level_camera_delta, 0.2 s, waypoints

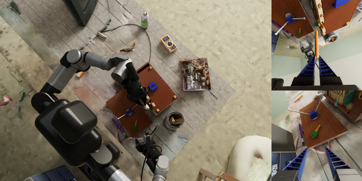R 23 1394 0, -43 66 61, 90 29 31, 62. L 40 1167 181, 38 79 -48, 91 -24 34, 14. Camera 1451, -1 97 22, 100 1 0

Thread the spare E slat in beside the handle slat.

R497510496497505503501 L519490523494479515486
